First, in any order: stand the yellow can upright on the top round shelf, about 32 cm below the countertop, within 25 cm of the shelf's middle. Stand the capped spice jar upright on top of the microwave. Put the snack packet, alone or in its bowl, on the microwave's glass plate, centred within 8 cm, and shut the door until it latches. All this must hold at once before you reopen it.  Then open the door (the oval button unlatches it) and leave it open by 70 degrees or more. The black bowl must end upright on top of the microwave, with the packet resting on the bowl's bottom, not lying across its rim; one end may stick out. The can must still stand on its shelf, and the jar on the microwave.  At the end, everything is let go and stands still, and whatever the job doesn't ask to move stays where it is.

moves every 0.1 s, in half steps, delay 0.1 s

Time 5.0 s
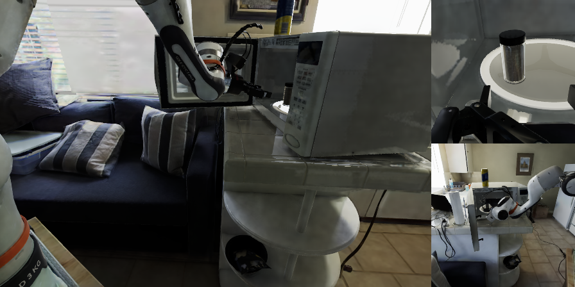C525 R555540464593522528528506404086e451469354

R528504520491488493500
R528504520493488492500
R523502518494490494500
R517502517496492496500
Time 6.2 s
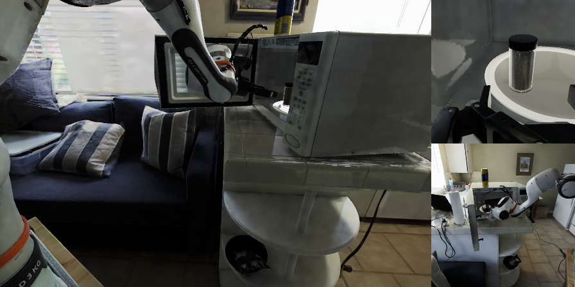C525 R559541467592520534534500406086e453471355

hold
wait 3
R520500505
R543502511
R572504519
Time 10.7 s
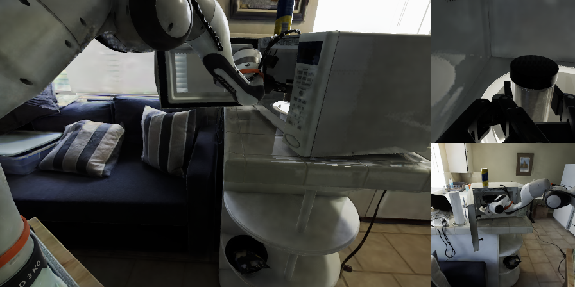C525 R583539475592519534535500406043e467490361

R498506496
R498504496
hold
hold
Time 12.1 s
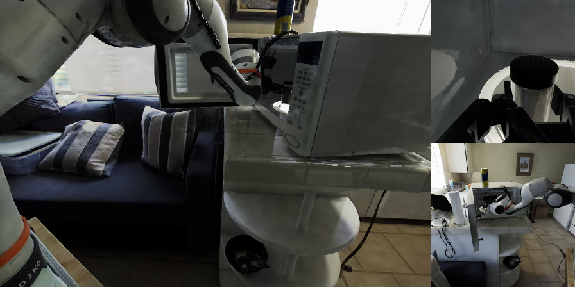C525 R578541474591521534535500406043e464485360

R402482455
R425482457
R426484453
R424484451502502494490
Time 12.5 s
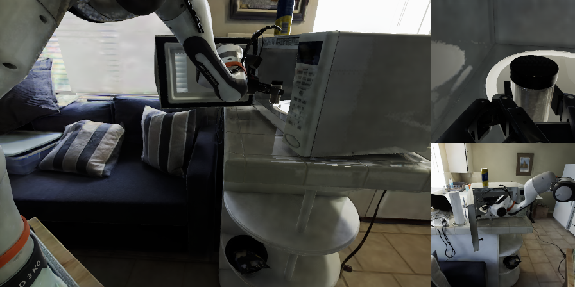C525 R566540470591522534535500406043e457476357

R416484452502502494490
R433482463504500494490
R429476463504500494490
R429470459504500494490
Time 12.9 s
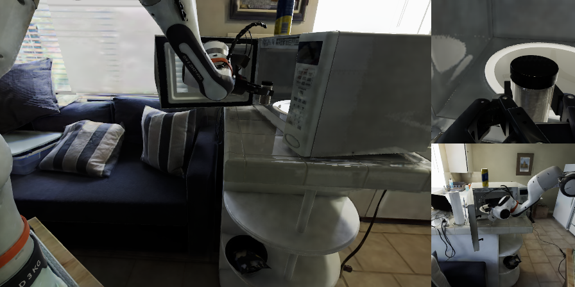C525 R554540465591523533534500406043e450467353

R421466456503500492490
R437466465503500492490
R439436456503498492490
R442406448504498494490
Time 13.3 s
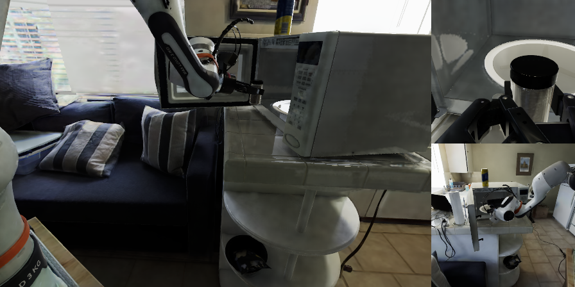C525 R544538460592523533534499406043e445461348

R461368441506500494490
R477342438504500494490
R491332434
R499334438
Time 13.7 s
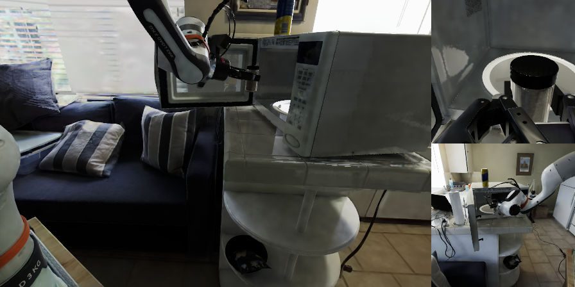C525 R539522453592520534534500406043e440453337

R506342439
R510346443
R510348445
R510346447
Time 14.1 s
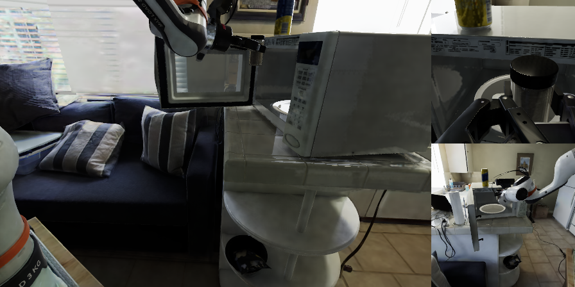C525 R539496443592520533534500406043e434446322

R525350456
R539352463
R567392489
R589428513
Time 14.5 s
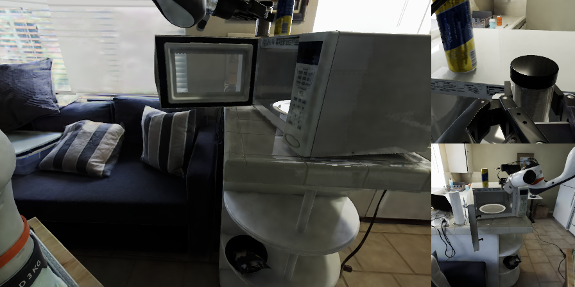C525 R542476435592520533534501406043e432444314

R605460534
R585482542
R590492555
R595496563
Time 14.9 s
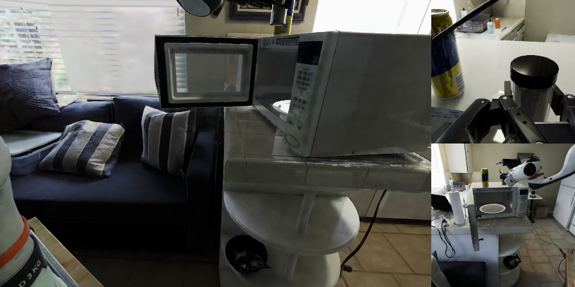C525 R551472435592521533534501406043e434445316

R605496564
R593494557
R588498556
R580500554500498494490
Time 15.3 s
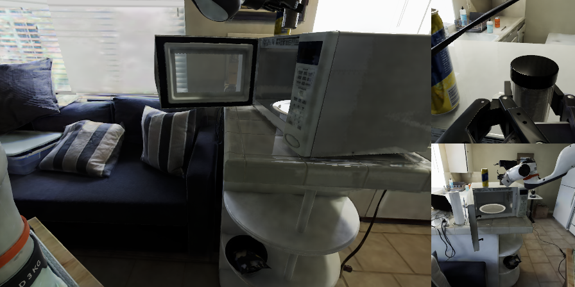C525 R562474439592521533534501406043e440448323

R574500551500498494490
R568500547
R561498544
R553496540
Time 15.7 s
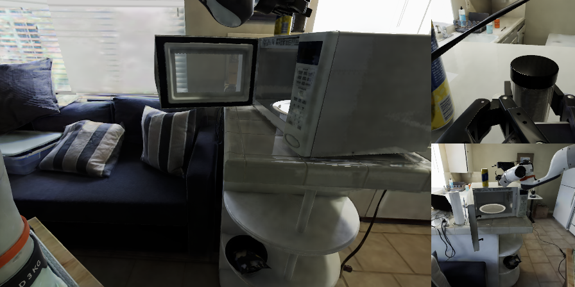C525 R570476443592521533533500406043e445451329

R543498535
R534502532
R528506528
R526508526
